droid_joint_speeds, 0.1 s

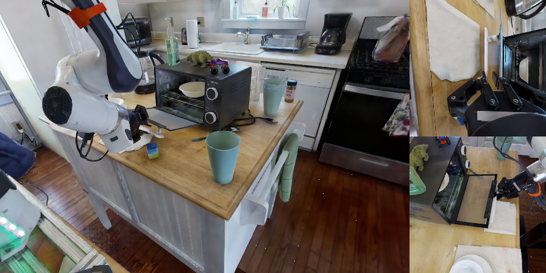R joints -10 4 -5 -162 139 138 -63, 424 -40 58, 75 24 -61, 64 -7 76, 23. Camera 12 -551 413, 71 46 -54, 52 -85 -4

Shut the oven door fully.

[0.11, -0.39, 0.08, 0.15, -0.31, 0.50, 0.61, 0.74]
